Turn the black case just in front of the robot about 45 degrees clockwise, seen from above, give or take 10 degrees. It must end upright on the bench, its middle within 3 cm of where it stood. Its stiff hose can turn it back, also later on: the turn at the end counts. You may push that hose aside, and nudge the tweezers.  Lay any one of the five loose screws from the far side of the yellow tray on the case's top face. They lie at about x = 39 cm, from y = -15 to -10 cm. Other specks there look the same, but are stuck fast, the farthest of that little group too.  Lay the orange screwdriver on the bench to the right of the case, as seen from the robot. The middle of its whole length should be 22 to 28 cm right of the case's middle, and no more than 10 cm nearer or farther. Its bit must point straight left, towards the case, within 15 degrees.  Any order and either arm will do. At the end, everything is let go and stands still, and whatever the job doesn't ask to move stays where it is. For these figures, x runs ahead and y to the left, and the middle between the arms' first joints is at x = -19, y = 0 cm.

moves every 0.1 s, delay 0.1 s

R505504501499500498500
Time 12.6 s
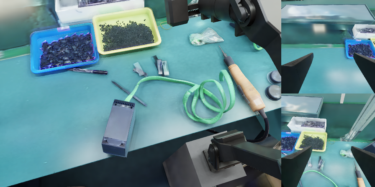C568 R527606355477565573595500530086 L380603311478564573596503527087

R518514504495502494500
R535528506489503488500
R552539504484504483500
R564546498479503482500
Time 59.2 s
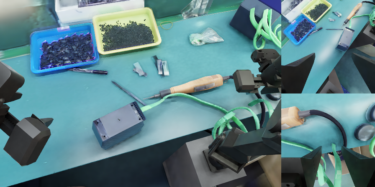C568 R584658315498600497600502505043 L447601283529587539581500441079

hold
R499483502
R498466504
R495455507500500500518
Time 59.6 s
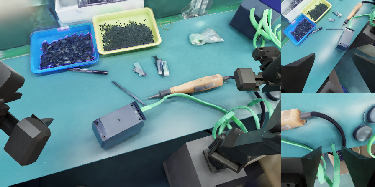C568 R584654316498600497600502505042 L447601283529587539581500441079

R492453509500500500518
R495471506500500500507
R498491501
hold
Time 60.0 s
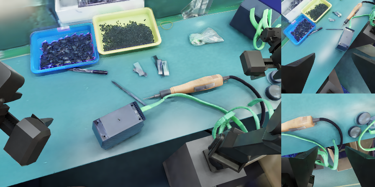C568 R582640319498600497600502505060 L447601283529587539581500441079

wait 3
R500500501
R498501501500502500500
R496502502500505500500
R495503503500507500500
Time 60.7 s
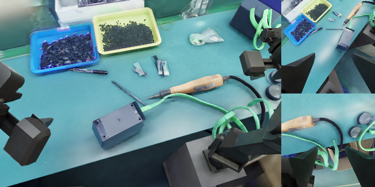C568 R581640319498600496600502503060 L447601283529587539581500441079

R493503504500508500500
R491504505500510500500
R490505506500512500500
R489505506500513500500
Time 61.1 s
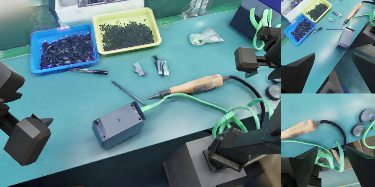C568 R578641320499600496600501491060 L447601283529587539581500441079

R488505507500515500500
R486506506500516500500
R485507506500517500500
R484508506499518500500
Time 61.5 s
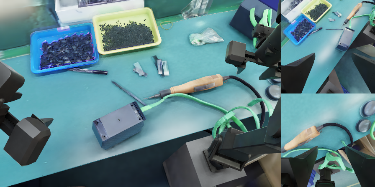C568 R573644323499600496596500470060 L447601283529587539581500441079

R483507506500518500500
R482507505500519500500
R481508505500519500500
R482507505500519500500
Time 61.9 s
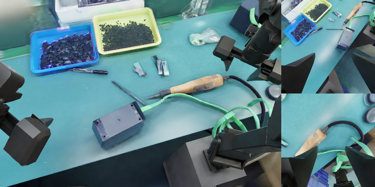C568 R566646325499600496585498447060 L447601283529587539581500441079

R482508504500519500500
R482508502500519500500
R482508502500519500500
R483507502499518500500
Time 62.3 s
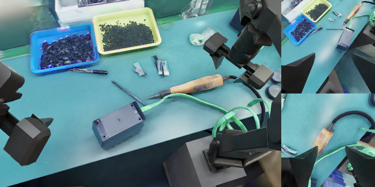C568 R559649327500600496568497427060 L447601283529587539581500441079

R483506501500518500500
R484507500500517500500
R485507500500515500500
R486505500500514500500
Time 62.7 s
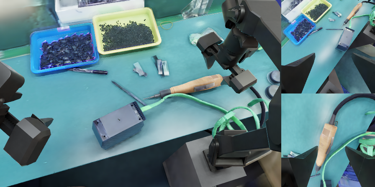C568 R553652327500600496549496413060 L447601283529587539581500441079

R487505499500513500500
R489505499500511500500
R491504499500509500500
R493503499499507500500
